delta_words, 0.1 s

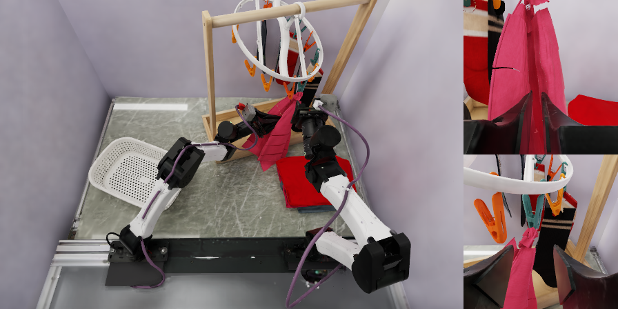R 248 590 556, 1 -19 98, 100 -3 -2, 47. L 190 725 602, 87 -45 20, 22 -2 -98, 12. Camera 957, 2 85 52, 100 -2 0

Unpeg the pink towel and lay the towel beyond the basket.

R right 8 down 2 away 50 tipaway 3 ccw 11 tipright 2 close 1 L right 0 tipaway 0 close 12
